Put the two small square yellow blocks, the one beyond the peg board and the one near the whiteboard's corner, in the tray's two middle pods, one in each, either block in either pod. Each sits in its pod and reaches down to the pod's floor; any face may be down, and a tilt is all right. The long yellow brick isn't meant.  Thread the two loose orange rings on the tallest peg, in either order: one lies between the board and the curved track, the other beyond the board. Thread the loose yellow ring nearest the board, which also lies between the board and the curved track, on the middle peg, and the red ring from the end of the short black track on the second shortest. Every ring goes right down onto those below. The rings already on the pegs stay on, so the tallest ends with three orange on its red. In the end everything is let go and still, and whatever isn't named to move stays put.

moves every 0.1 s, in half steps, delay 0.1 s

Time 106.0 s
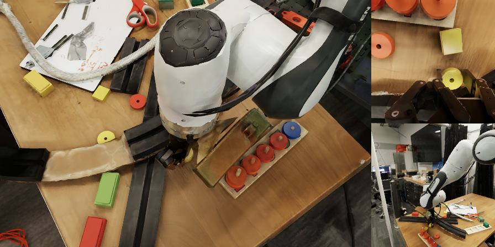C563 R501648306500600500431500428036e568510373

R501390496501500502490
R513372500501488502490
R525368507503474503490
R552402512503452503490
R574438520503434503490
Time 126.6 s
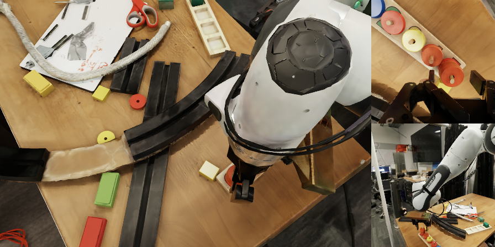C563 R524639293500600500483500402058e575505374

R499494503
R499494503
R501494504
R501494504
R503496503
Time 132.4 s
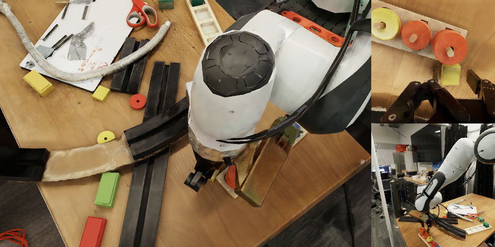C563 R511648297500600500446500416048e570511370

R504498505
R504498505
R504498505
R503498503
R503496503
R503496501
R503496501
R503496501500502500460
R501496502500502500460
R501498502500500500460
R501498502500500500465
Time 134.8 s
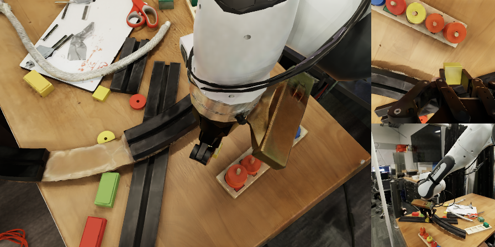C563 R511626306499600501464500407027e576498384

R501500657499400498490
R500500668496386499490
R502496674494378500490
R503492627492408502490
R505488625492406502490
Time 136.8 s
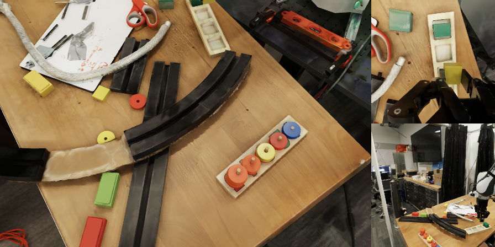C563 R514631401503600500597497523027e589484426

R473580519500484506490
R470566510504490505490
R469554508504494507490
R468534506504496507490
R464518505502496508490
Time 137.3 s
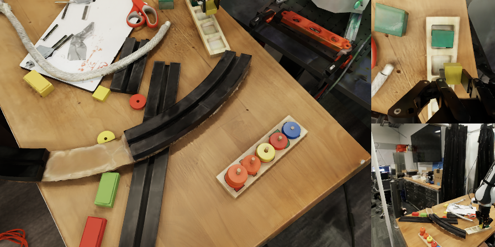C563 R515642403504600500596497529027e581485419

R463508503501498508490
R462504500500498506490
R462502500500498506490
R464502499500498506490
R468504500502498506490
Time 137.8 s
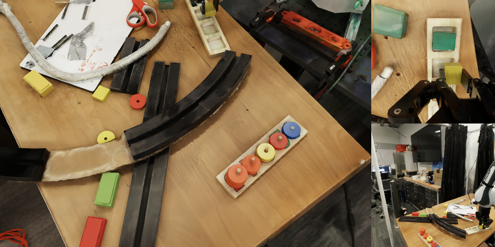C563 R514643403502600499596498529027e579486417

R478504503
R489504504
R495502504
hold
hold
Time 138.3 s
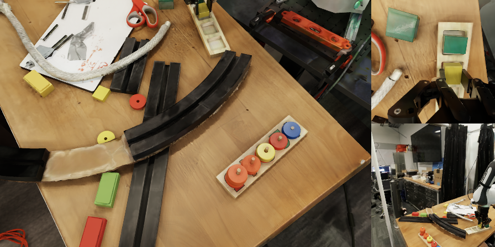C563 R511644403501600501595499530027e577487415

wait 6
R502496499
R503496497
R503496497
R503498497
R504498499
R504500499
R504500501
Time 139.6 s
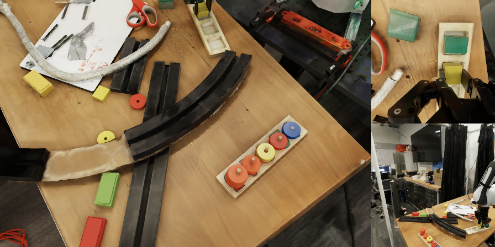C563 R510644403500600500596499530027e577487415

R504500501
R506506500
R506512498
R506514498
R502514499
R497512503
R495510504
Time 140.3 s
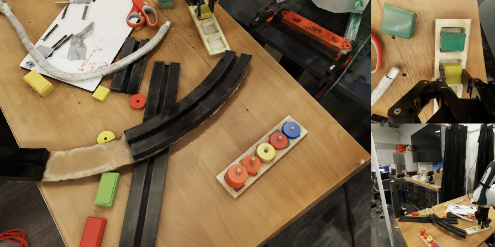C563 R512644402501600499596499530027e577487415

R494510506
R494510506
R494510506
R495510504
R495510504
R496508501
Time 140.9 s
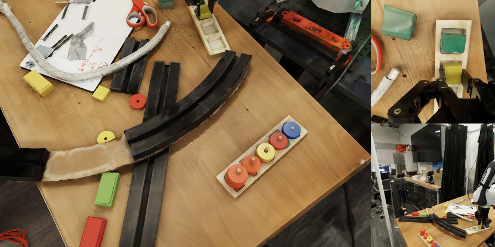C563 R512645403501600500596499530027e576487414

R496504501
R496500499
R493498498
R495496497
R495496497
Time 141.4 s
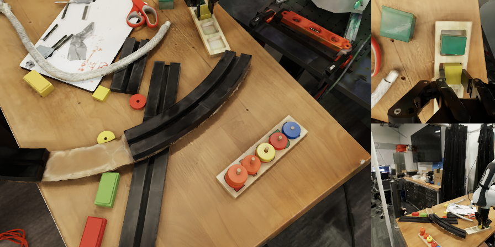C563 R511646403500600501595500530027e575488413

hold
hold
hold
hold
hold
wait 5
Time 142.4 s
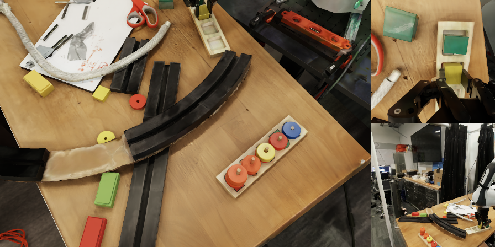C563 R511645403500600500595499530027e575488413

hold
R500500500500500500514
R500498500500500500511
R500498500500500500511
hold
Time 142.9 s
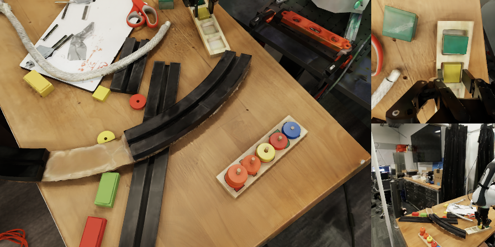C563 R511645403501600500595499530038e575487413

hold
hold
R502480499
R502462499
R498422494498504501500
R498390488496508501500
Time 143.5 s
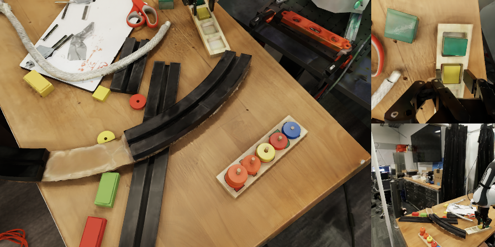C563 R511643404502600503595498531038e578487417

R487380473494522502500
R477382461493534504500
R460418448493554504500
R446452438497566503500
R428482420500582500500
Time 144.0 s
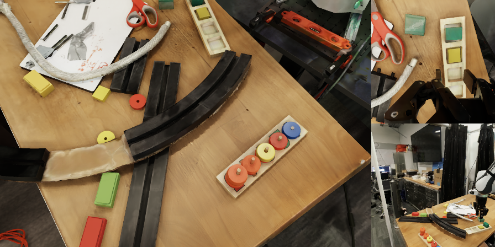C563 R505625398500600500600500509038e588484426

R415502406499594498500
R397512390501608497507
R383520380503616497507
R375524372503624495506
R369526368503628495500
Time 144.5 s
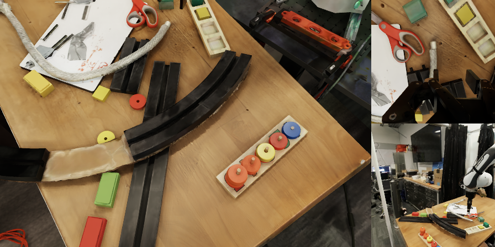C563 R488621380499600499584500446045e579487414

R369528368503628495500
R369528368503628497500
R375528372501622497500
R378528378501618497500
R389528391501606497500
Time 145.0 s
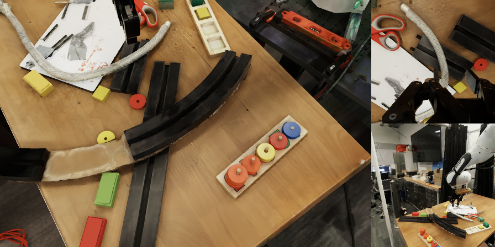C563 R467622359499600500520500402045e565497395

R397526403501596497500
R412552417499580498500
R427576429499568498500
R447602448499548498500
R463616464499532498500
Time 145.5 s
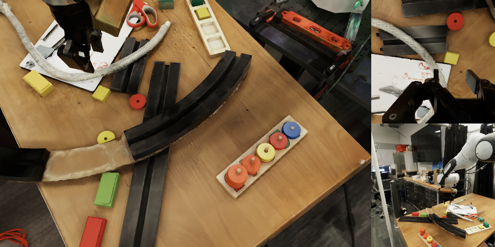C563 R453627345499600500472500404045e556510383

R476608476499518498500
R482592483497512499500
R490570489496508499500
R499556492494506500500
R501540491492506501500
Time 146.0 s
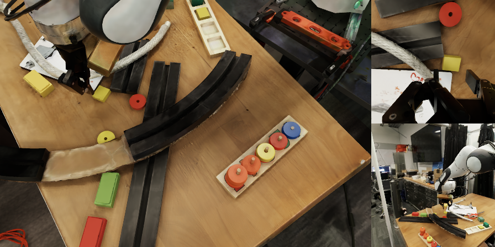C563 R451641345501600504466504406045e551519377

R501528489492506501500
R501522489492504501500
R501520489492504501500
R501520489492504501500
R503520489492504501500
R501520491494504502500
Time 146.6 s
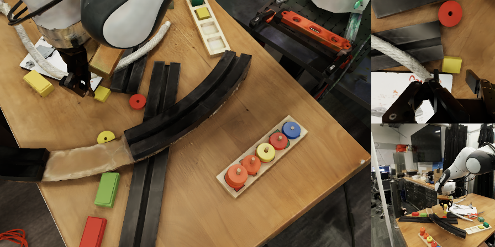C563 R451643344500600502465502406045e550520377

R503516497
R504510499
R504504499
hold
hold
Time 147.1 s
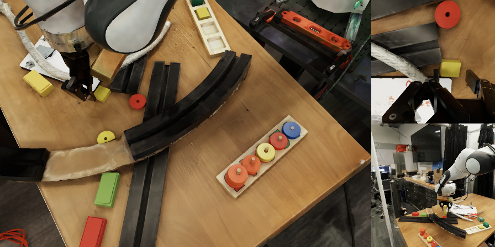C563 R451645343500600500464500407045e550520377

R500496500
R501496502
R501496502
R501496502
R501496502
R501496502
R501496502
R501496502
R501496502
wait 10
R503502497
R503506495
R503510495
R503516495
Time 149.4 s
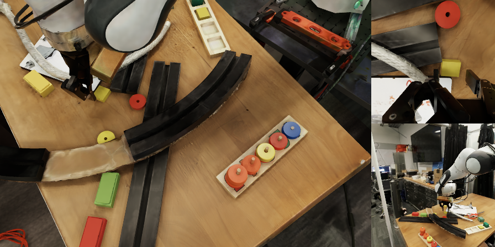C563 R452645343500600500464500407045e550520377

R501520497
R501524497
R499520496
R496518493
R493516492
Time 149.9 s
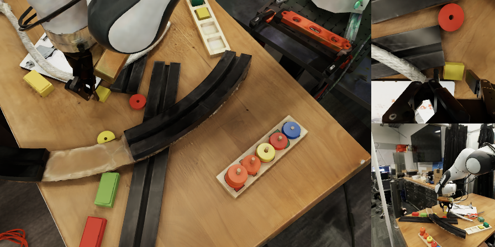C563 R453646344501600501464501407045e550520377

R492514490
R492514490
R492514490
R493514492
R494512494
R494508496
R492504496
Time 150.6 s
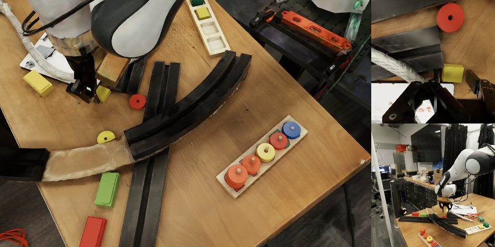C563 R453648343500600500464500407045e550521376

R492500496
R494498496
R495498497
hold
hold
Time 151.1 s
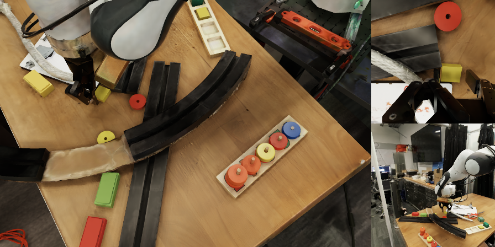C563 R452648343499600500464500407045e549522376

hold
hold
hold
hold
hold
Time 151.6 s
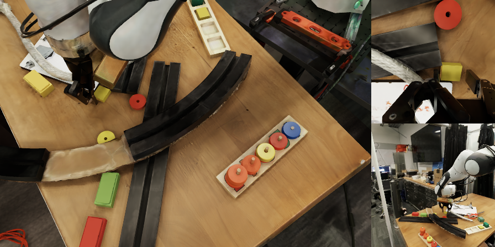C563 R452648343499600500464500407045e549522376

R504498501
R504498501
R504498501
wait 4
R501498502499510498460
R501498504500518500460
R501498502500516500460
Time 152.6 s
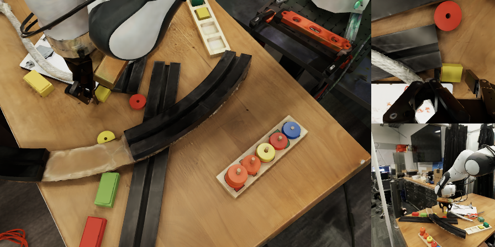C563 R452648343500600500461500408033e549522376

R501498502500510500467
R501498504500504500469
R501498504500502500469
R501498504500502500469
hold
R501498504
R501498504
hold
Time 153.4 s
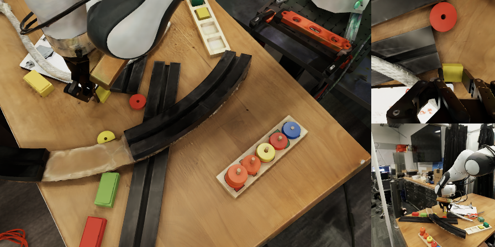C563 R452648343500600499457500410031e549522376

hold
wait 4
R502480499
R502462499
R504426501500498500490
R509398503500494500490
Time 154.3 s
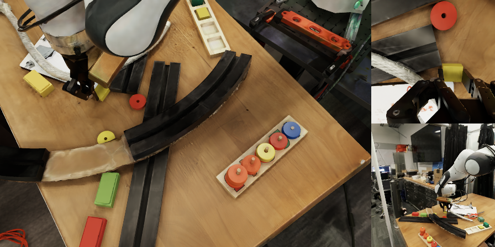C563 R452645343500600499457500410031e550520377

R522398516502480499490
R536410528503468501490
R559444546503446501490
R575472558502432499490
R592490571503414501490
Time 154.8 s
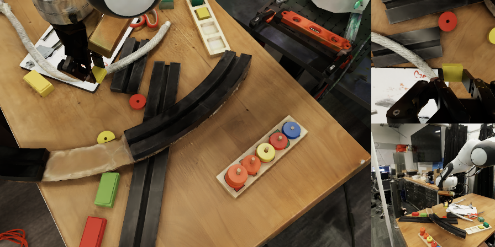C563 R456630346502600500474500403031e556510382

R600496575499400504490
R612496579497386505490
R621492583495376504490
R628488589495370504490
R631484592493366504490
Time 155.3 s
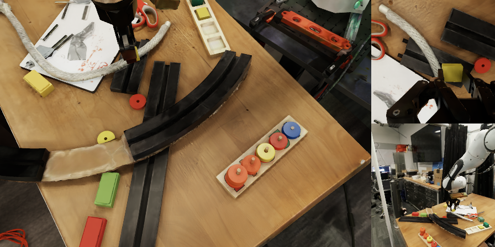C563 R475632361503600502539500408031e564498393

R631482592494364506490
R630480590494362506490
R623480586492368507490
R616480580492372507490
R604482574492382509490
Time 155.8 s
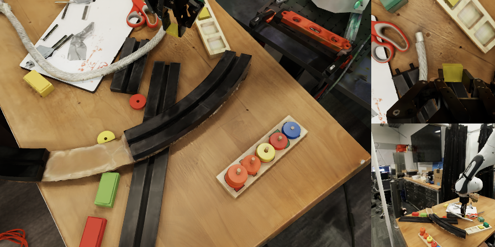C563 R498632378505600502593496464031e576488409

R591482565493392511490
R574488554493408511490
R559494546493420511490
R538522534493440511490
R521548525495454510490
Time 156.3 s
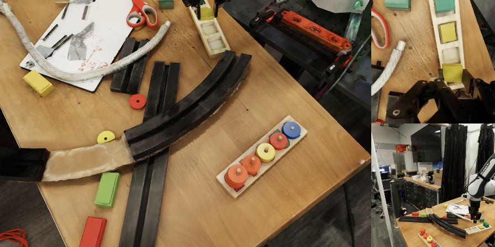C563 R515633389505600501598495517031e585485419

R505558515497470509490
R492562507499482509490
R483554499499488509490
R478546497501490508490
R477530495501492508490
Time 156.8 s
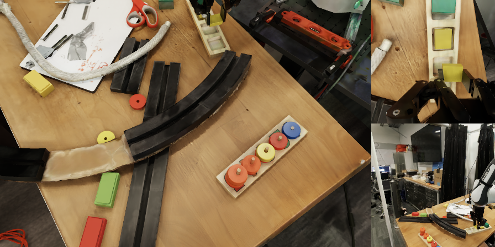C563 R518642391504600500596496526031e582485417

R477518493501492508490
R474508492499492509490
R474502490498492507490
R474500490498492507490
R474500490498494507490
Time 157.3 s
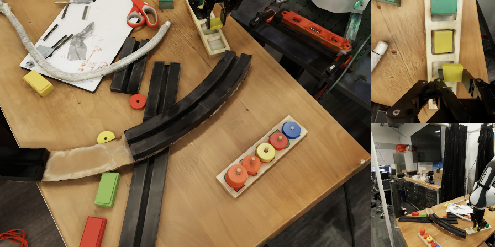C563 R518644391503600500596497527031e579486414

R479502492500494506490
R484504497
R492504501
R494502502
R497500503
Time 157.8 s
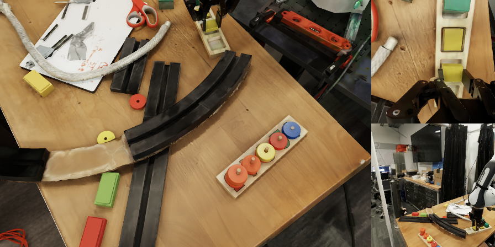C563 R515644390501600500595499530031e578487412

hold
R501498502
hold
hold
hold
